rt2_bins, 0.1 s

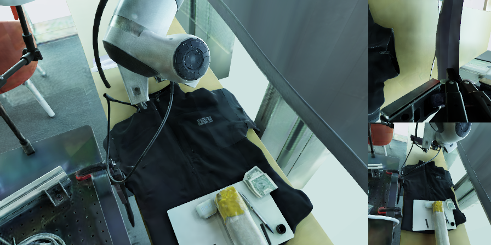R 531 306 315, -3 78 -62, -7 62 78, 3. Camera 388 -301 862, 22 55 -81, 93 -37 0

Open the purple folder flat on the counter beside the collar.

0 128 132 119 127 128 128 255
